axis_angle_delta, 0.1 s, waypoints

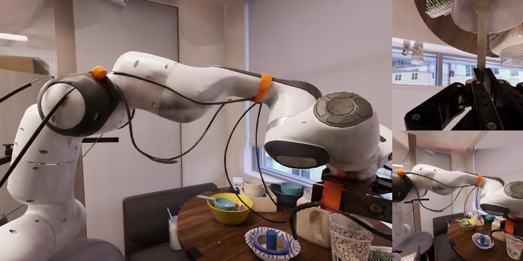R 716 -273 201, 75 28 -60, -34 94 1, 9. Camera 132 -539 392, 45 89 -6, 89 -45 -1

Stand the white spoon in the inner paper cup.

position: -1.0 0.3 -2.4; rotation: -0.49 0.32 -0.81 0.4; gripper: 0.0
